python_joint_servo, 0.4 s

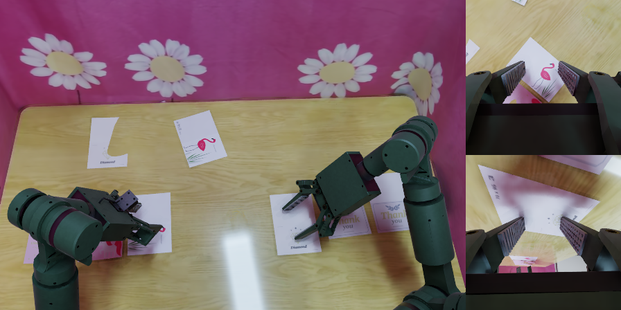R joints -78 110 -113 112 22 -121 -64, 348 -128 16, -11 52 -85, -97 -23 -1, 61. L joints -94 -113 131 -131 13 125 19, 374 190 52, 25 -31 -92, -77 -64 0, 59. Camera 54 36 929, 46 -4 -89, -10 -100 0
right.servo_j([-1.357, 1.913, -1.968, 1.952, 0.376, -2.111, -1.119])
right.gripper.move(0.061)
left.servo_j([-1.634, -1.966, 2.282, -2.289, 0.222, 2.181, 0.334])
left.gripper.move(0.059)

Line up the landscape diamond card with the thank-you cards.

right.servo_j([-1.280, 1.898, -1.927, 1.847, 0.410, -2.084, -1.152])
right.gripper.move(0.060)
left.gripper.move(0.060)
